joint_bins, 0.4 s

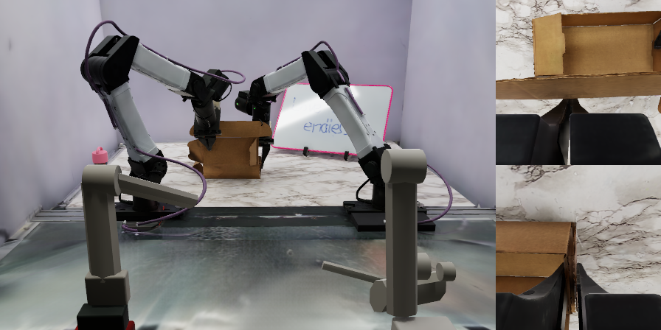R joints 41 132 109 -57 7 42, 341 2 38, 19 3 -98, -2 -100 -3, 8. L joints -43 67 41 -23 -27 -29, 262 158 122, 74 -5 -67, -6 -100 1, 0. Camera -1078 50 461, 96 -1 -29, -1 -100 0

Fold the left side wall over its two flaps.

128 128 127 128 128 128 0 131 133 130 132 130 131 0
